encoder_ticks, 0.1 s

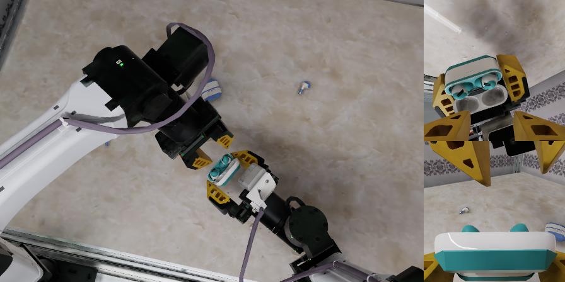R joints 41 103 20 77 -20 -2, 260 0 119, 47 87 -12, 88 -48 0, 59. L joints -33 106 95 -67 35 -82, 280 18 183, -15 -57 -81, 75 -60 28, 29. Camera 151 -7 779, 24 6 -97, 21 -98 -1
2518,3225,2271,2924,1816,2029,59,1676,3252,3125,1288,2444,1117,29

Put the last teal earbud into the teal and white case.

2518,3225,2271,2924,1816,2029,49,1698,3309,3147,1228,2544,1060,28
